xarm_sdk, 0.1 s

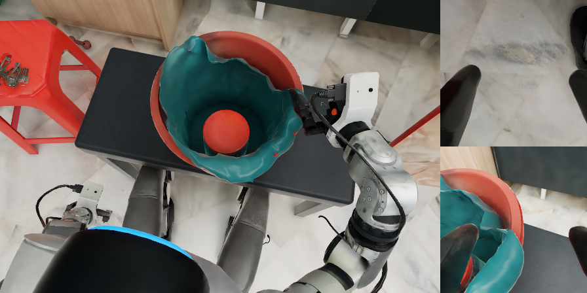R 380 -151 350, 77 46 -45, 47 -88 -10, 73. L 89 323 -75, 25 21 -95, 3 -98 -21, 73. Camera 85 -55 845, 29 8 -95, 27 -96 0
right.set_servo_cartesian([379.7, -151.3, 349.9, -167.3, -62.7, 16.9])
right.set_gripper_position(850)
left.set_servo_cartesian([89.3, 323.2, -74.9, -167.6, -14.6, -1.6])
left.set_gripper_position(850)

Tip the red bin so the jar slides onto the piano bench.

right.set_servo_cartesian([409.2, -125.9, 348.6, -168.6, -63.0, 24.0])
